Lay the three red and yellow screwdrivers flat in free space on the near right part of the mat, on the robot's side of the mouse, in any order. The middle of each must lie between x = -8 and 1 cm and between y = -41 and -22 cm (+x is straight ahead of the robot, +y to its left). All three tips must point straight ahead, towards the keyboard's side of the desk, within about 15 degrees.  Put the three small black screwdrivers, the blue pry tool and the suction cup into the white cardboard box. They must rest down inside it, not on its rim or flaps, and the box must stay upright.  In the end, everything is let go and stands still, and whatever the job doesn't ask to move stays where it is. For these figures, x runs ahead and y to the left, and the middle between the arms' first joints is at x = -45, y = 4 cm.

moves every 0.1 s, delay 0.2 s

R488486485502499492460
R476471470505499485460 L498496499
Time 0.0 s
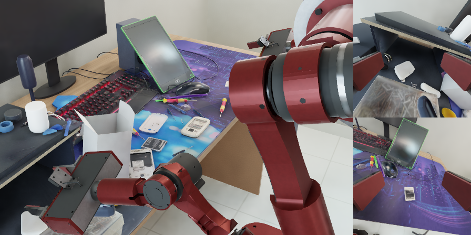C532 R556646589421537548539470587092e686644538 L431646414419538545536472589091e554656353

R484479481503500491466 L498496499
R493490496500500500478 L499497499
R499498501499500501492
R500498501
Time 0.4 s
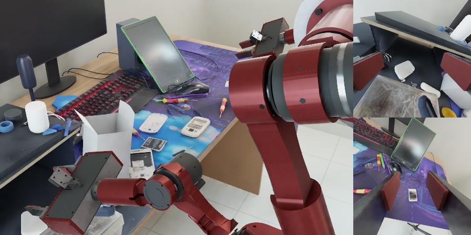C532 R550639581425545549532460586039e668652538 L431646414419538545536472589091e554656353

R500498500
R499498500
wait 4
R497504498500499498500e496501502
R487515491499494494500e487503508
R475529481498487488500e474506516
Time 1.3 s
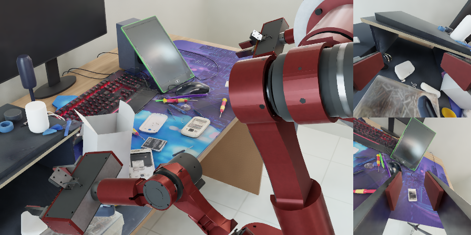C532 R550639581425546549532461586035e667652540 L431646414419538545536472589091e554656353

R467539471499481483500e461506525
R463543464500475479500e450504532
R465544460502470475500e441501537
R473541462504466473500e436495541
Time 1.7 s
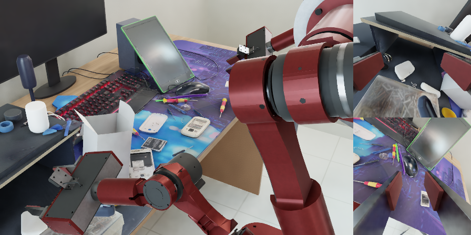C532 R539653571428562531503458591035e655654547 L431646414419538545536472589091e554656353

R483534470506464472500e436488542
R494527479507464471500e435481542
R502515491507465471500e438475541
R509505503507467473500e444471537
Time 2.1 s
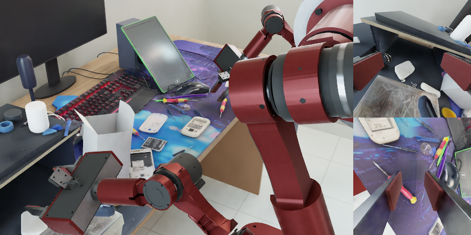C532 R530671556452587504441465573035e629651564 L431646414419538545536472589091e554656353

R513496512506472477500e455470531
R513491515505477480500e463471527
R510489515504484485500e472477519
R506492510502491491500e484486511
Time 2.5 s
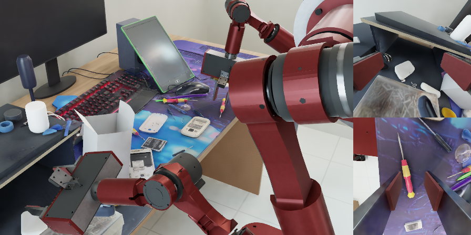C532 R535673557488599498406490534035e608640578 L431646414419538545536472589091e554656353

R502496504500497497500e494494504
hold
hold
hold
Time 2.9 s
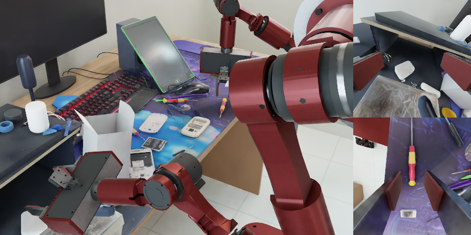C532 R537670561500600500403500523035e602634583 L431646414419538545536472589091e554656353

hold
R501506498
R502512497
R501508498
R500507499
R500510500
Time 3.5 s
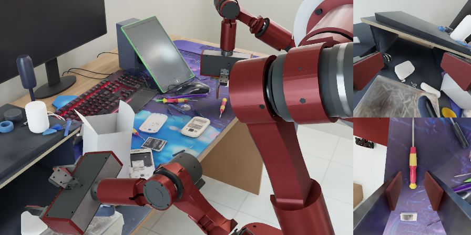C532 R537673560500600500403500522035e603635582 L431646414419538545536472589091e554656353

R500512500
R500511500
R501512500
R500511500
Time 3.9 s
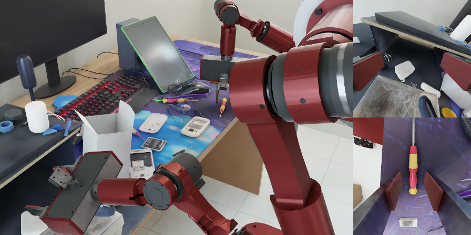C532 R537677560500600500403500522035e604636581 L431646414419538545536472589091e554656353

R500506500
R500502500501500499466
R500501501501500499466
R500500501500500500489
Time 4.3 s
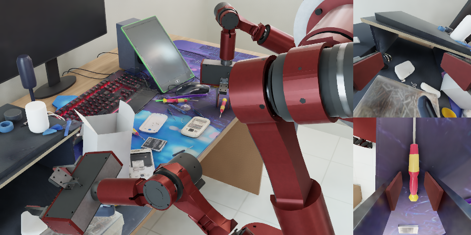C532 R538680560500600500403500523023e606637581 L431646414419538545536472589091e554656353

R500500500500500500489
R500500500500500500489
R500480500
R500460500
R499474500500524500490
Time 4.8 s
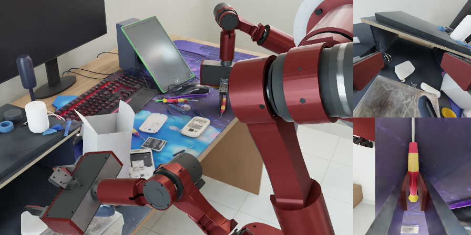C532 R538679560501600501403501523012e605637581 L431646414419538545536472589091e554656353

R499493500500547501490
R501501499500552500490
R500501499500552500490
R500500498500552500490
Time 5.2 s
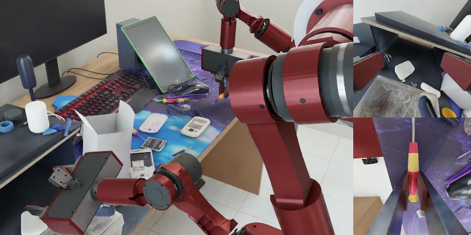C532 R537670561500600501423500564012e601638577 L431646414419538545536472589091e554656353

R501500498500552500490
R500501498500529500490
R500501498499505500490
hold
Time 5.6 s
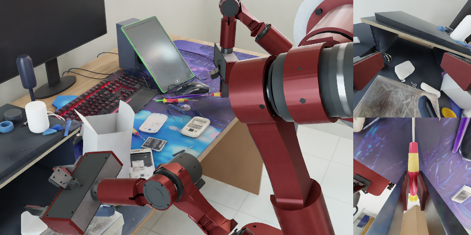C532 R537671561501600501487499599012e600642566 L431646414419538545536472589091e554656353

hold
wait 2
R502500504500505501490e502502497
R507502513500519501490e507507489
R515505523500533501490e513511481
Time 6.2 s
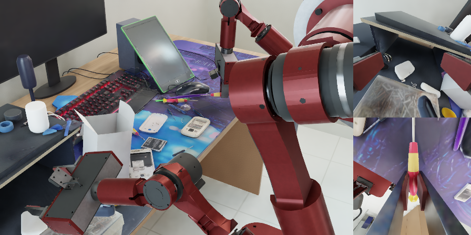C532 R537671561500600501490499599012e600643564 L431646414419538545536472589091e554656353

R525509528499539501490e517514477
R530511527499537499490e517512478
R523508519500525498490e510507486
R509504507500510499490e504503494
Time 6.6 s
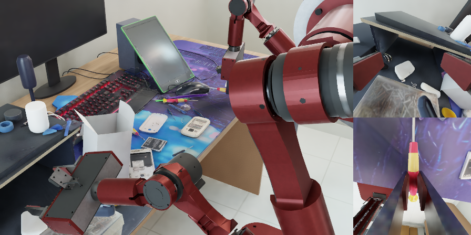C532 R545673571499600501537500593012e605647558 L431646414419538545536472589091e554656353

R501501501
hold
hold
hold
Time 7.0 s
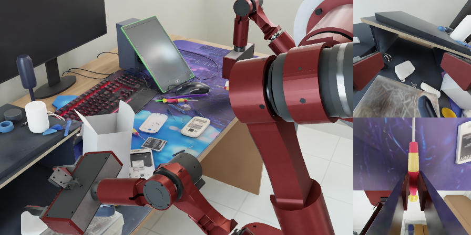C532 R549674574500600501551499586012e608649555 L431646414419538545536472589091e554656353

R500506500
R501512500
R501509499
R500507499
R500509500
R501506500500499500514
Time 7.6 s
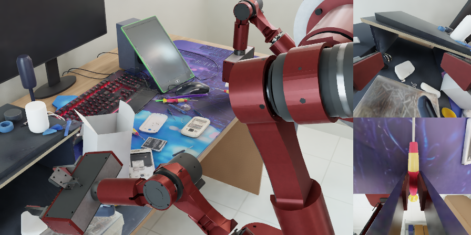C532 R549678574500600501551499586012e609649554 L431646414419538545536472589091e554656353

R500502500500499500512
hold
hold
hold
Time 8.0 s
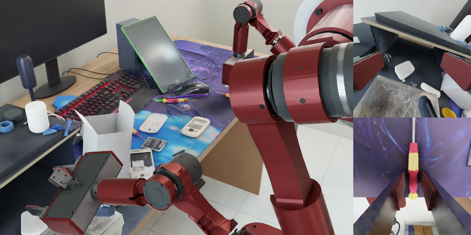C532 R549680574500600501551499586025e610650553 L431646414419538545536472589091e554656353

hold
R500480500
R500460500
R489452494494506498500
R479451487489512495500
R470458480487511493500
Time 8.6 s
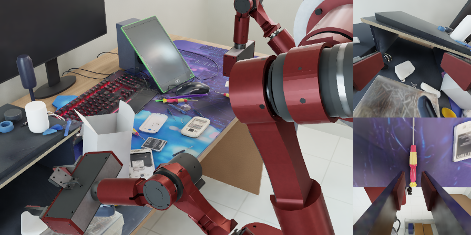C532 R549669573502600499552500585024e603646556 L431646414419538545536472589091e554656353

R463463476487510492500
R462467475488510490500
R461465474488509489500
R461465474489508487500
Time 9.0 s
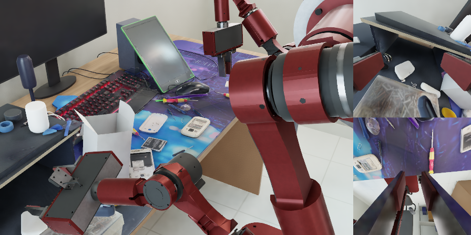C532 R536652565511597479567508574024e580633556 L431646414419538545536472589091e554656353

R462465474490507486500
R479480485494503493500
R494493496
hold
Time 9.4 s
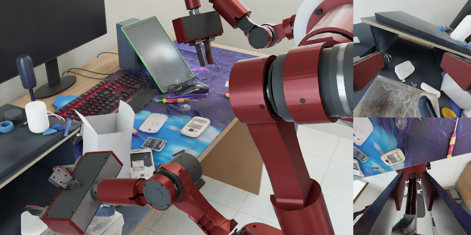C532 R521639554525589463576506564024e562616553 L431646414419538545536472589091e554656353

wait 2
R498505500500500499500e500500501
R494516500500501498500e501501503
R490531500499501497500e503503505
R488543498497502495500e504503507
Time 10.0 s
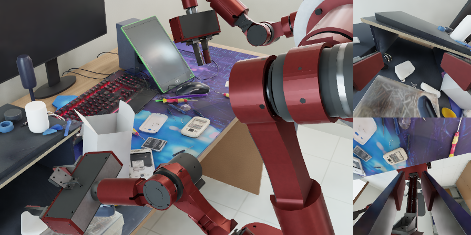C532 R520640554526589462576505564024e561614553 L431646414419538545536472589091e554656353

R490550496496504494500e505504508
R493552494497505494500e506505508
R497549493497506495500e506505507
R500539493497505496500e505504505
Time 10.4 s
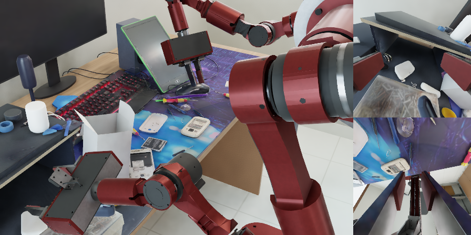C532 R515659552530585457579502561024e563615555 L431646414419538545536472589091e554656353

R502525495498503497500e503502504
R501509499e501501502
hold
hold
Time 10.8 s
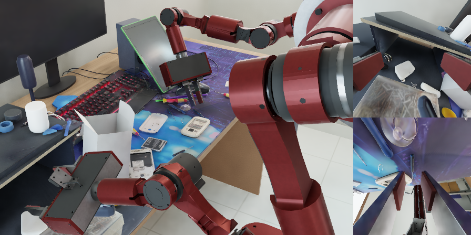C532 R515673550532582453583500556024e564617557 L431646414419538545536472589091e554656353

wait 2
R500501500
R499502500
R499503500
R499503500
R500503500
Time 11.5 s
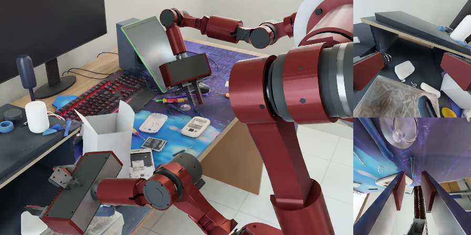C532 R515674550532582453583500556024e564617558 L431646414419538545536472589091e554656353

R500503500
R500503500
R499503500
R499503499
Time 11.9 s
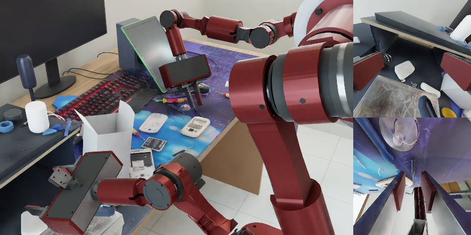C532 R515675550532582452583500556024e564617558 L431646414419538545536472589091e554656353

R500502500
R500503500
R500503500
R500503500
